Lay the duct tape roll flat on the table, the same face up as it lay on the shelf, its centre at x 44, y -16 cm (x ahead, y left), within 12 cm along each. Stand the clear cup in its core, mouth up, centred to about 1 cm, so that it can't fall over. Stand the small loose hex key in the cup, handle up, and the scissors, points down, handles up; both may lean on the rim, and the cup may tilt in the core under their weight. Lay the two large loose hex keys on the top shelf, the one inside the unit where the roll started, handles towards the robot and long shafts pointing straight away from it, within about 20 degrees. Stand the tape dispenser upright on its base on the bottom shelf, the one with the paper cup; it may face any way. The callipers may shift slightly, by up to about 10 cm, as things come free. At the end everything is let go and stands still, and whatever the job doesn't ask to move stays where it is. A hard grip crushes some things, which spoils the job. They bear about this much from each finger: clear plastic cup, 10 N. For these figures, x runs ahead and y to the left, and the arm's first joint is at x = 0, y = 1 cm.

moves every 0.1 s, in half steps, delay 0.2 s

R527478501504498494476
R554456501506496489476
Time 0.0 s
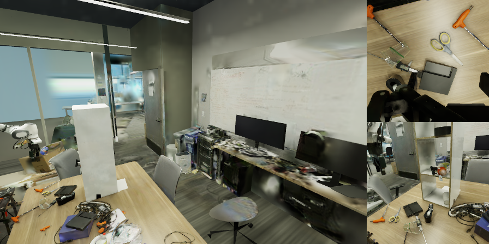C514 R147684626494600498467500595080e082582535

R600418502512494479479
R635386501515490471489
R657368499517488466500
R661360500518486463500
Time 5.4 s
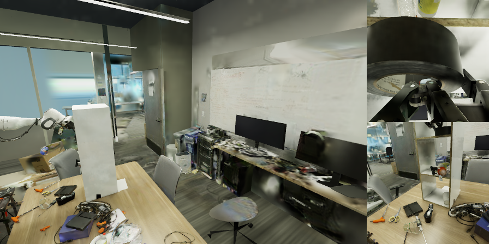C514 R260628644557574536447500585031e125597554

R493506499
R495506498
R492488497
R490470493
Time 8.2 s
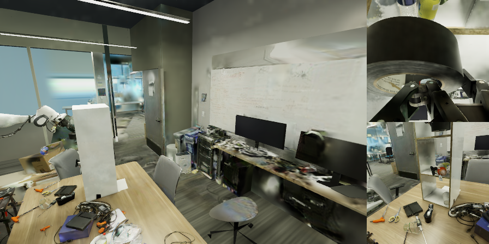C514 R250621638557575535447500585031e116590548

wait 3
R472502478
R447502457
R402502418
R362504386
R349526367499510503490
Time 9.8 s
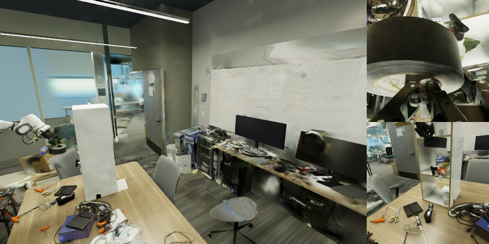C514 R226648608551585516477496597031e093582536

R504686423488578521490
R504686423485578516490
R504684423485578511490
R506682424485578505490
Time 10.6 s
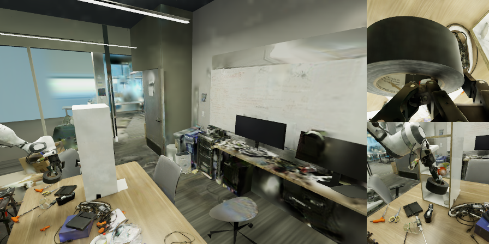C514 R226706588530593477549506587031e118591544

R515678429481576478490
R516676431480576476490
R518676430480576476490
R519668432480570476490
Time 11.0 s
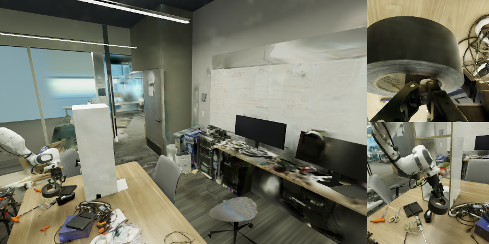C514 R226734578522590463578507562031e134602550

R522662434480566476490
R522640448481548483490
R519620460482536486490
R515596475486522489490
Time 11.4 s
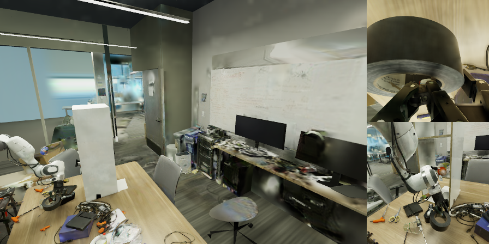C514 R227762569513587453595504532031e146619558

R510578484487514491490
R507554490489508492490
R505536491490506493490
R505516491490504493490
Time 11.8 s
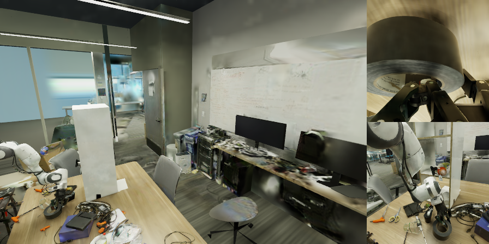C514 R228779566510585449598502522031e153633562

R502506486491504495470
R499502485493504494524
R497502484493504494524
R497502484493504494524
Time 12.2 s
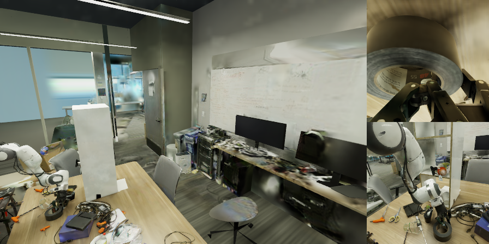C514 R229782567510585448598502522030e154636563

R495502485493504494517
R495502489494504496508
R493502494
R494500496
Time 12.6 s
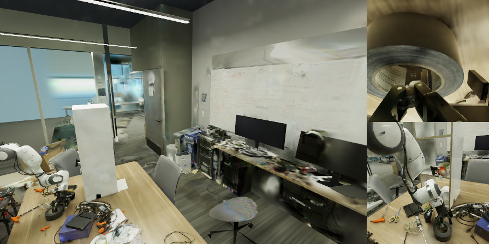C514 R229782566511584447598501521054e153637564

R496498497
R498496496
R498496496
R499496498
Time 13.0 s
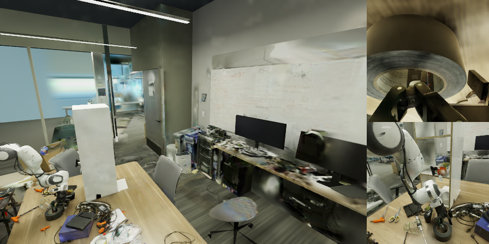C514 R229782565511583445598500520054e153637565

R499496498
hold
hold
hold
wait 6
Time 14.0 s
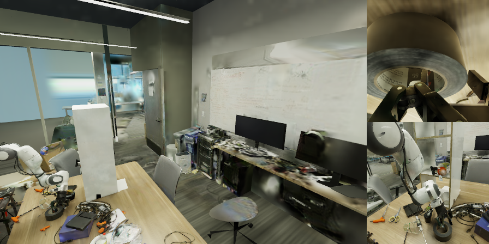C514 R229782565511583445598500520054e153637565

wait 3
R492476517
R490450536
R476424549501492506500
R464410555501484513500
R436416537498462525488
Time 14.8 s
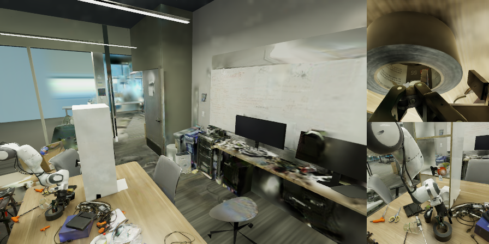C514 R229778568511583445598500520054e152634565

R415428518495444536488
R394440499491424546491
R382442489487408552500
R379444486485400558500
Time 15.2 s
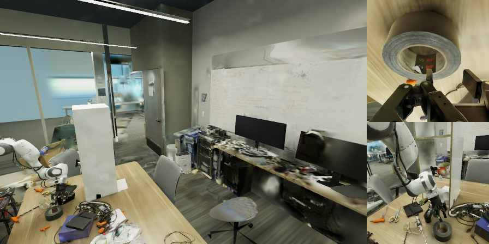C514 R222768574511584447592511536042e147625564

R379444486486398560500
R381450487489398561500
R385454485489400562500
R387464485494402562500
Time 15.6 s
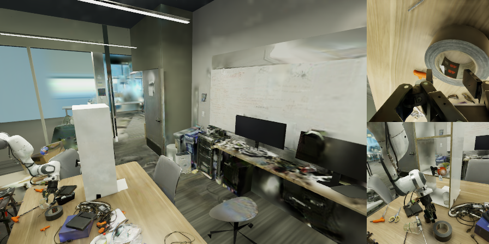C514 R205761573511583445559539571043e141613561

R388474486497406565500
R390486487504410565500
R390496492509414566500
R389508495516418568500
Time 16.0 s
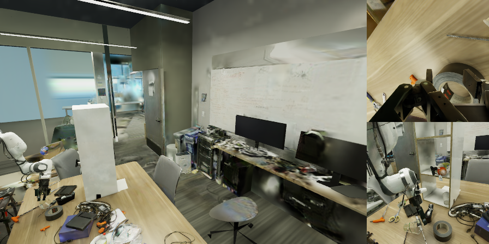C514 R187756571509583445504554584043e134604556

R388514497522422569500
R386522498527424567500
R389526499531426567500
R396530500532428560500
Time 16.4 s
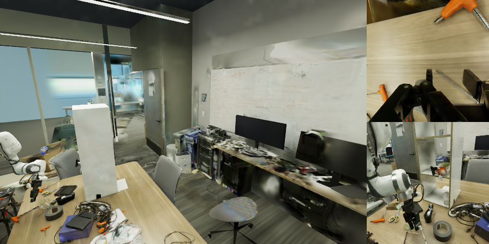C514 R170758570499588452452542577043e132600551

R406530502532432554500
R424544498526444541500
R438560494521456530500
R457572494516472519500
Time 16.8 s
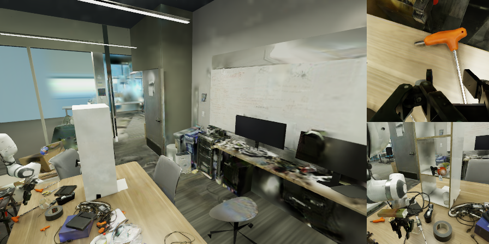C514 R154762567486591460419513557043e133600546

R477578493511484510500
R494562496509492505500
R504544505507496501500
R513528514505496497500
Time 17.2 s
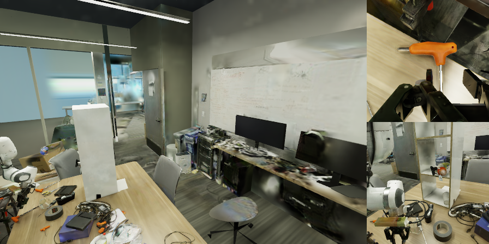C514 R145770564482591463411501545043e137603545

R517518518505496496500
R519516517505496496500
R518514516505498496500
R515514513
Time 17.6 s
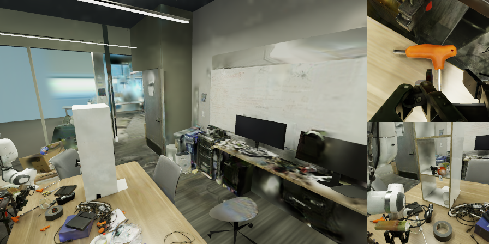C514 R144772564481591463410499545043e140606545

R508512507
R502508504
R499504503
hold
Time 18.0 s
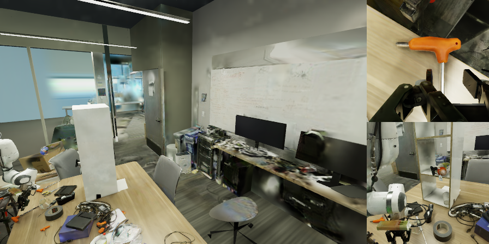C514 R147774565482592465410499543043e141607546

hold
hold
hold
hold
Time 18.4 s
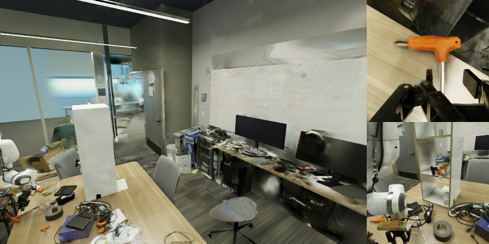C514 R146775566482592465410499544043e142607546

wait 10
R497514493
R491532486500496500500
R487548482
R480560481
R479564483
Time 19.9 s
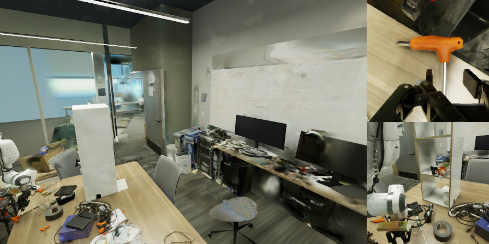C514 R147775565484592464410501543043e142608546

R484562485
R490560487
R495556489
R497546493
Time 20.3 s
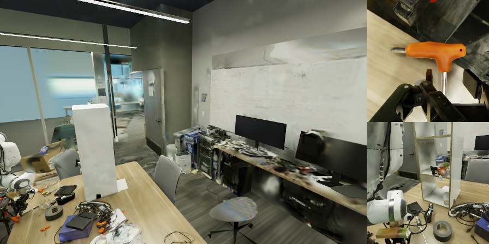C514 R144782561484592464409500542043e145612548

R498534496
R500526500
R501520502
R500516500500500500460
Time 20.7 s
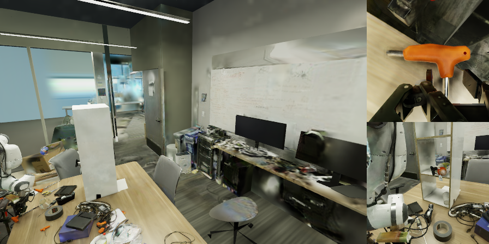C514 R143786560483592465409500542043e148616550

R500516500500500500460
R497516499500500500461
R498512501500500500470
R498508501500500500479
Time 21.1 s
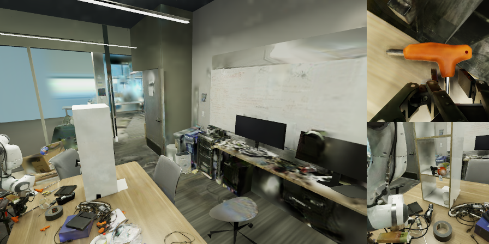C514 R144787560484592465409500542026e148617551

R500506500501500502482
R500506500501500502482
R500506500501500502482
R500506500
R500506500
R500506500
R500506500
R500504500501492502490
R500504500501484502490
R500502500501476502490
R500502500501472502490
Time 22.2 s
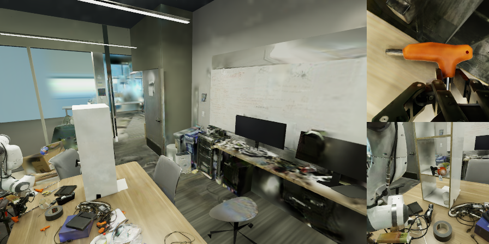C514 R144787560484592464409500541019e148617551

R502500499501468502490
R504500498499468503490
R506484504499470503490
R506470508499472503490
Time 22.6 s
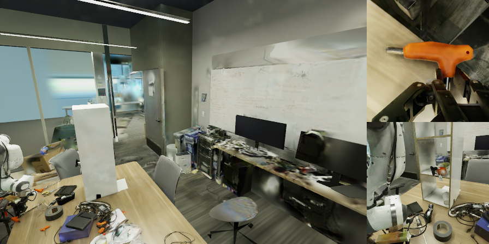C514 R143787560489592463405501531019e147617553

R510432522501480502490
R513396532500486500490
R512362534498490501490
R507342530496494502490
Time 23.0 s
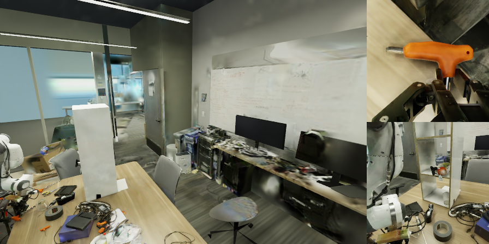C514 R143786564492592463402500521019e145615555

R503354512496494502490
R498374496496496502490
R493412481495496503490
R488442475495496503490
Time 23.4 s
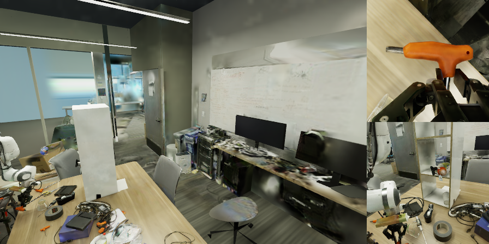C514 R146770573493593464402501519019e136604551

R487464473495498504490
R486474475496498506490
R489476476496498506490
R491476480496498506490
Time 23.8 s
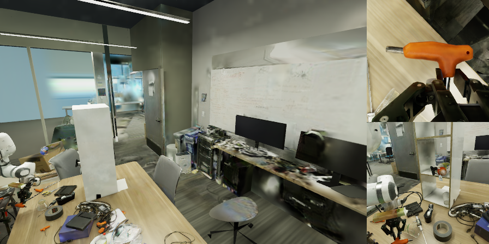C514 R146763573495593463402502518019e129598549

R494478483
R497482488
R499488494
R499496498
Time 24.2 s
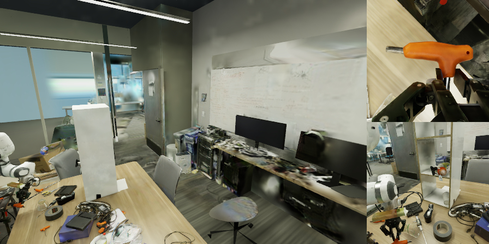C514 R145762570493592462402500518019e128597548

hold
R499504503
R499504503
R501504502
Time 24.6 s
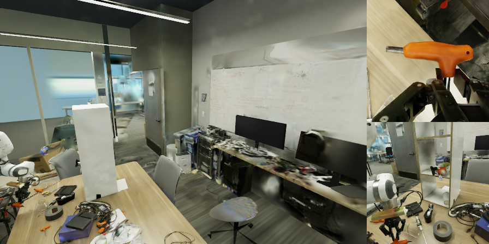C514 R145760570493592461402500517019e126595547

R501504502
R499504503
R501504502
R501504502
R501504502
R502504504
R502504504
R502504504
R502504504
R502504504
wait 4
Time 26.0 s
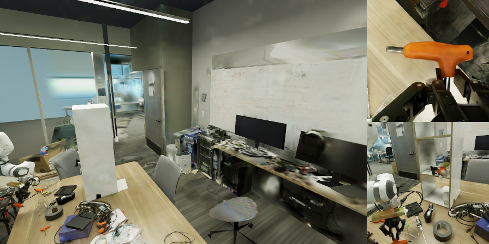C514 R145761570493592461402499517019e127596547

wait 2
R511468506504506494490
R526436512508510489490
R546382523510516475490
R564334528513518461490
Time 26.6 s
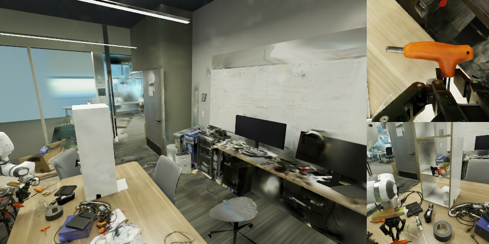C514 R145760571492592462402499520019e125595547

R570302522509520449490
R569286512505520440490
R566284504506520438490
R562288504506520438490
